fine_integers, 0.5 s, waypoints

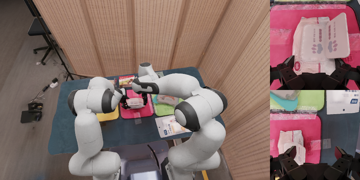R 457 -43 173, -21 1 -98, -98 -7 21, 85. L 521 76 25, 4 -57 -82, -100 -6 0, 85. Camera -138 47 1182, 57 -2 -82, -5 -100 -1
45655,-4311,17270,21865,-20457,-2415,8463,52091,7622,2488,19382,-18175,6146,8473

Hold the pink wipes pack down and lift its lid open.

43160,-10892,20870,21802,-20596,-2152,8478,51632,11814,10792,19338,-18179,6116,8495
